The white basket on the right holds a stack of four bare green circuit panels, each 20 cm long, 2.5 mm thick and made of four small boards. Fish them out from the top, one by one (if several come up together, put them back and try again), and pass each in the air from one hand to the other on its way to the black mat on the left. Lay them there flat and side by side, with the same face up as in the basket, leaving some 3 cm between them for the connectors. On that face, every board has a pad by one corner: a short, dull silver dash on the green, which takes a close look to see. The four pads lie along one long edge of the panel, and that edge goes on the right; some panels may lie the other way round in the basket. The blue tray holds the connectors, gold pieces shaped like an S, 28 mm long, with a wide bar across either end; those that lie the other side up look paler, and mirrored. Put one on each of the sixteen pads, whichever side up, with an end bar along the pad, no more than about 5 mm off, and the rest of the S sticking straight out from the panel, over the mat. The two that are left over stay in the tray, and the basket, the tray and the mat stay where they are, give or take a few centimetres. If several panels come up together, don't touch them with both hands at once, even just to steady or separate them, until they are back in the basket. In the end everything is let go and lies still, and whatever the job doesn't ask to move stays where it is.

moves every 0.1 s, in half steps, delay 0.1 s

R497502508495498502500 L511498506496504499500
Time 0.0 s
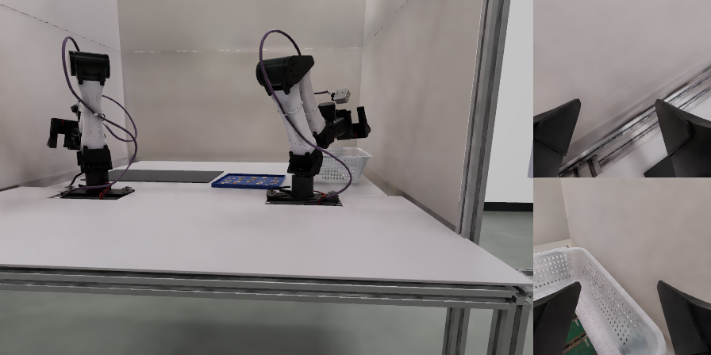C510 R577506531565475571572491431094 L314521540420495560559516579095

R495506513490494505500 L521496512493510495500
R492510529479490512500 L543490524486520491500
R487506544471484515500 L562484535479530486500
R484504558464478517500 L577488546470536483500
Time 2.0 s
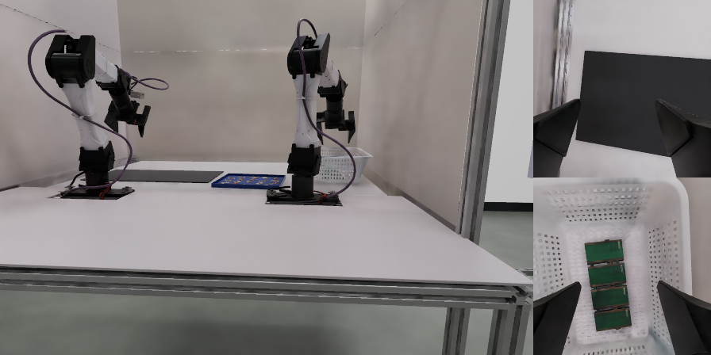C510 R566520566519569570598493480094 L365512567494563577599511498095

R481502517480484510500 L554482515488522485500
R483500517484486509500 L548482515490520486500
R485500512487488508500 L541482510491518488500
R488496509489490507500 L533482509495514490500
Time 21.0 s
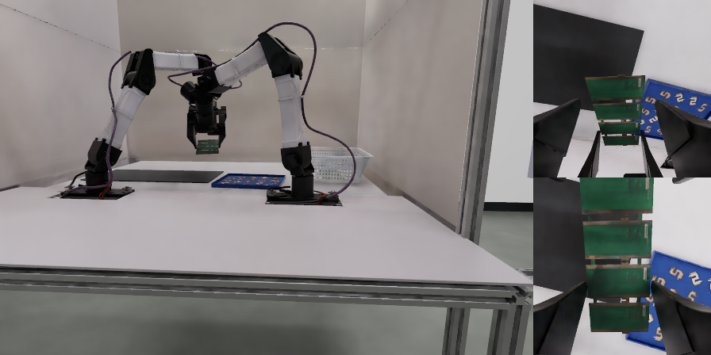C510 R444522542491564577599497514078 L442511566500593537599496511095

R509500503502504494500
R508498501
R507502498
R505504498
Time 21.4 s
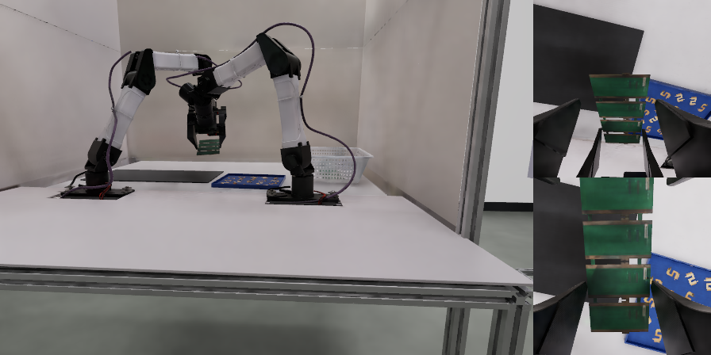C510 R445521542494562578599495512078 L442511566500593537599496511095

R501504496
R501502498
hold
hold
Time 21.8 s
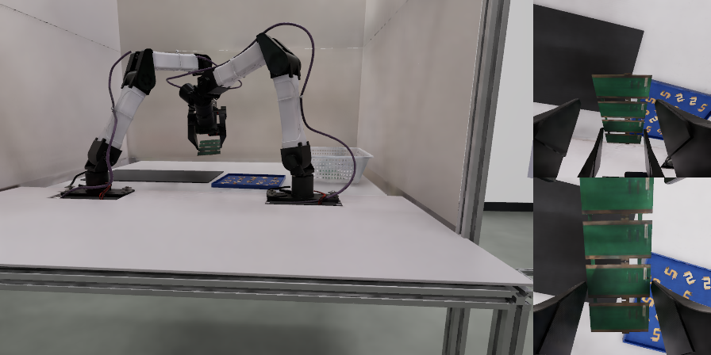C510 R446522542495563578599494511078 L442511566500593537599496511095

hold
L500500500
L502504501
L504508501499500496500
L505514504498498493500
L506516506499498491500
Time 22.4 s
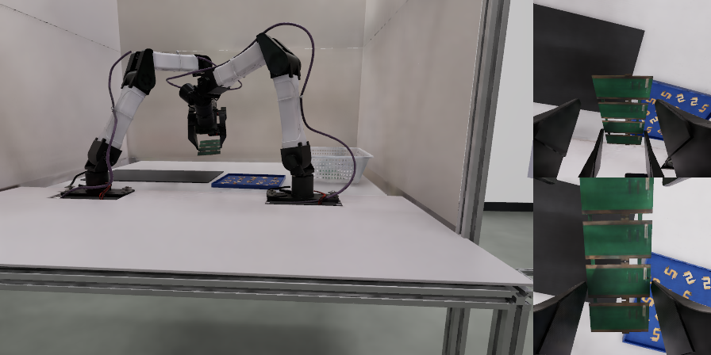C510 R446522542495563578599494511078 L441512566499593536599496511095

L510516508500498489500
L509516512501498490500
L507514511501498492500
L507510511501498492500
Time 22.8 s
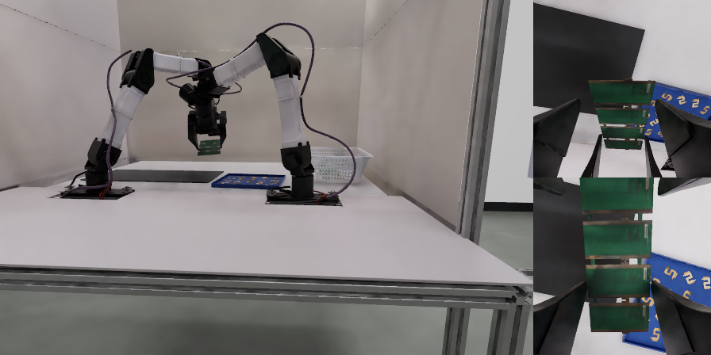C510 R446522542495563578599494511078 L442516566501594535599495511095

L507510511500500494500
L506512508
L504512508
L504512506
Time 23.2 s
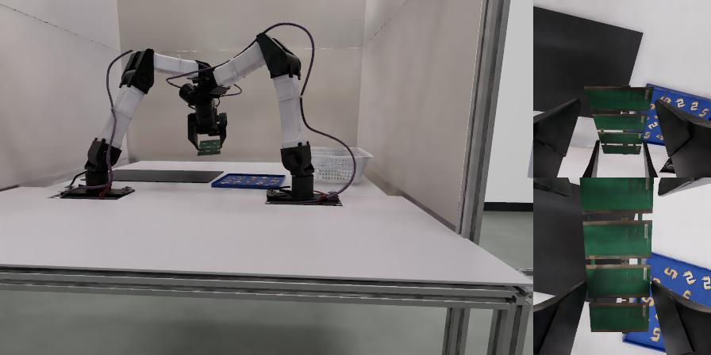C510 R446522542495563578599494512078 L442518567502593536599494511095

L502508507
L502504505
L502502505
hold
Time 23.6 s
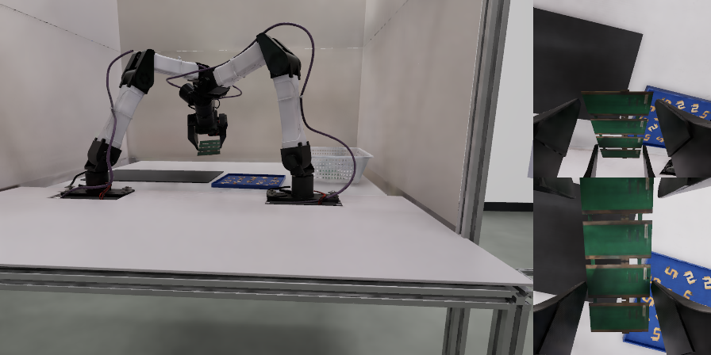C510 R445522542495563577599494512078 L443519567502593536599493511095

hold
hold
hold
L499498502499500497460
L499498502501500498460
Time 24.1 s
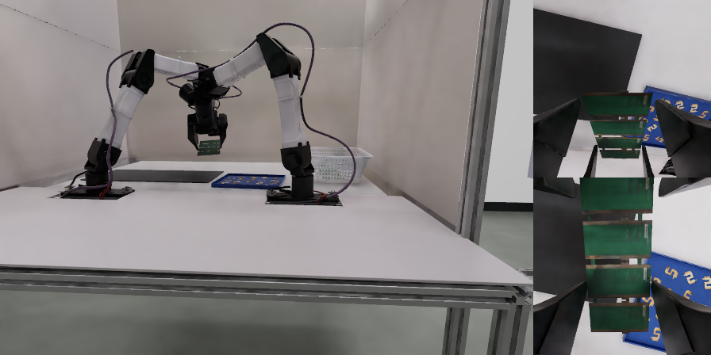C510 R445522542495563577599494512078 L443520568503593536599493512090

L500498500501500498460
L502498501501500498460
L502498501501500498460
L502498501500500500460
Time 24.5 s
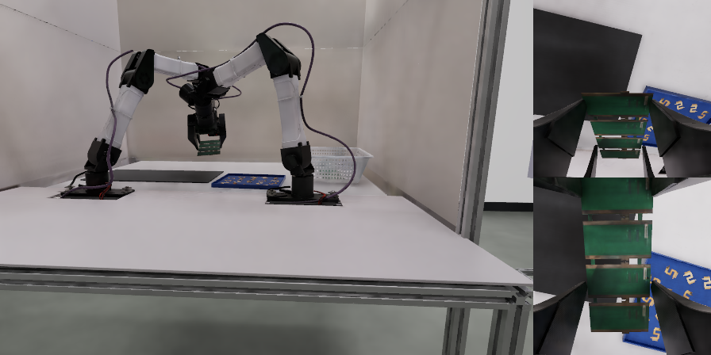C510 R446522542495563577599494512079 L443520568503593536599492512078

hold
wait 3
R500500500501500503516
R500500500501500503516
R500500500502500501514
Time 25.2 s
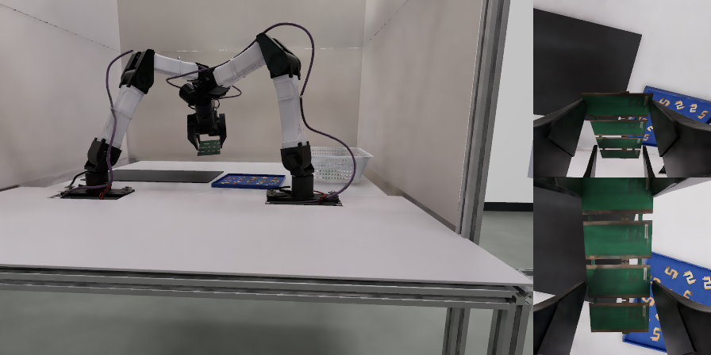C510 R445522542495563577599494512087 L443520568503593535599492512078

hold
hold
hold
hold
